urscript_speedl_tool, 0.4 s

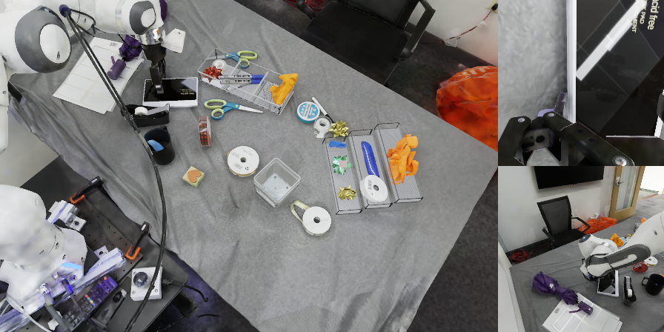R -310 966 808, 3 93 -36, 5 -36 -93, 88. Camera 985, 0 89 45, 100 0 0

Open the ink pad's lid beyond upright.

speedl(in_tool([0.001, 0.025, 0.009, 0.00, 0.00, 0.00]), a=5)
rq_move(1)
